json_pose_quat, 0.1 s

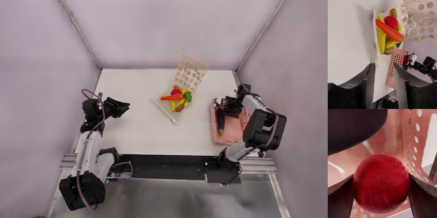R 326 -427 53, 30 -2 -95, 92 -26 30, 70. L 277 245 182, 82 -41 -39, 23 -39 89, 27. Camera -122 16 838, 50 2 -87, 2 -100 -1
{"right": {"position": [0.326, -0.427, 0.053], "rotation": [0.102, 0.784, 0.601, 0.116], "gripper": 0.070}, "left": {"position": [0.277, 0.245, 0.182], "rotation": [0.429, 0.758, 0.349, 0.345], "gripper": 0.027}}

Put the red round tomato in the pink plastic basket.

{"right": {"position": [0.324, -0.426, 0.045], "rotation": [0.098, 0.780, 0.608, 0.109], "gripper": 0.087}, "left": {"rotation": [0.429, 0.758, 0.350, 0.345], "gripper": 0.026}}
